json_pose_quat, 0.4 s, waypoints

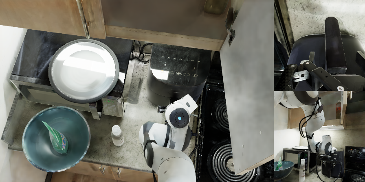R 671 -138 133, 42 -1 -91, 2 100 0, 79. Camera 162 -20 1532, 38 3 -92, 9 -100 0
{"arm": {"position": [0.671, -0.138, 0.133], "rotation": [0.217, 0.012, 0.976, -0.001], "gripper": 0.079}}

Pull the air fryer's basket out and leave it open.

{"arm": {"position": [0.668, -0.138, 0.137], "rotation": [0.216, 0.012, 0.976, -0.002]}}
